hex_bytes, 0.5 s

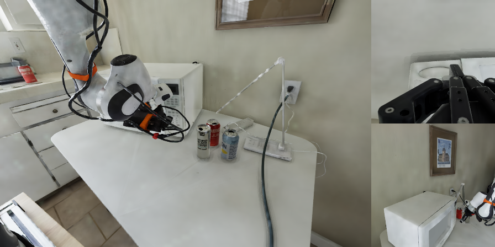R -116 348 574, 14 89 43, -95 -1 32, 0. Camera 457, -2 50 87, 100 5 0

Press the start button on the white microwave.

6768029128057EC802FEE
